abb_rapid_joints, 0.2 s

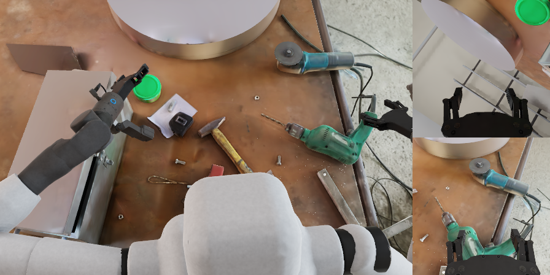R joints -22 43 56 -118 11 57 72, 359 -431 253, 74 31 -59, 40 -92 2, 72. L joints -88 77 91 -124 45 0 -39, 512 208 284, 84 -27 -47, -4 84 -54, 72. Camera -38 47 1151, 37 -2 -93, -9 -100 -1
T_ROB_R: MoveAbsJ [-22.3,42.9,55.6,-118.2,11.2,56.6,71.9], vmax, fine, tool0;
T_ROB_R: g_MoveTo 72.4;
T_ROB_L: MoveAbsJ [-87.7,76.9,90.6,-124.5,45.5,-0.2,-39.4], vmax, fine, tool0;
T_ROB_L: g_MoveTo 72.4;

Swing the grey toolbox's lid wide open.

T_ROB_L: MoveAbsJ [-87.3,76.1,91.6,-125.9,48.3,2.8,-41.9], vmax, fine, tool0;
